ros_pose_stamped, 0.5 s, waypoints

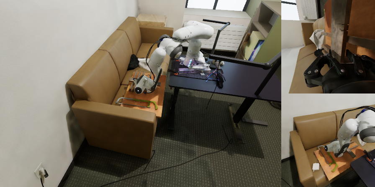R 446 90 104, 4 -90 -44, 0 44 -90, 54. Camera 151 1418 1197, 18 -71 -68, -97 -25 0
pose: {position: {x: 0.4461, y: 0.0904, z: 0.1037}, orientation: {x: -0.009, y: 0.847, z: -0.531, w: 0.017}}
gripper: {position: 0.0538}

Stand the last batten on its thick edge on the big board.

pose: {position: {x: 0.4478, y: 0.0811, z: 0.1153}, orientation: {x: -0.002, y: 0.848, z: -0.530, w: 0.033}}
gripper: {position: 0.0003}
